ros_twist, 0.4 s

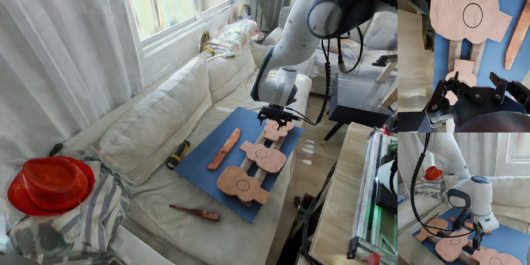R 469 -269 152, 4 1 -100, 98 19 4, 89. Camera 261 548 856, 49 -54 -68, -78 -62 -7

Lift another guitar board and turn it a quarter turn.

twist: {linear: {x: 0.035, y: 0.076, z: -0.001}, angular: {x: 0.01, y: 0.01, z: 0.68}}
gripper: {position: 0.089}
